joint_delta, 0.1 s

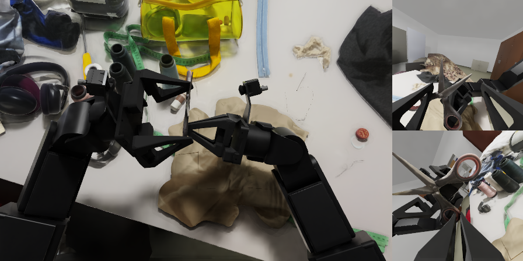R joints -26 14 27 -77 -100 28 55, 458 7 185, 13 99 11, 58 2 -81, 7. L joints 33 -13 -21 74 71 -63 -36, 454 12 264, 7 -97 22, -99 -3 16, 94. Camera 283 -14 632, 36 2 -93, 3 -100 -1

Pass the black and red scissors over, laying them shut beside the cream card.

R500500500500500501500493 L512503498493497492500499
